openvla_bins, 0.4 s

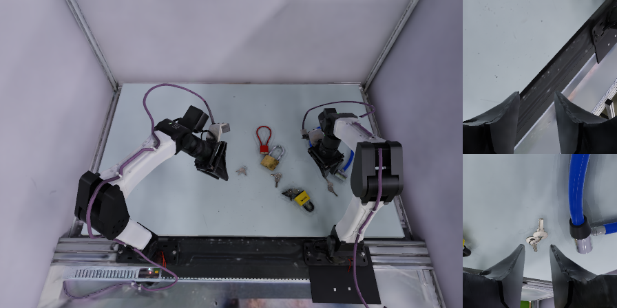R 350 67 1027, 4 56 83, 88 -41 23, 26. L -32 65 885, 66 41 63, 67 6 -74, 35. Camera 966, 0 -51 -86

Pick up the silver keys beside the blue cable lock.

128 129 129 128 128 128 77 128 128 128 128 128 128 106
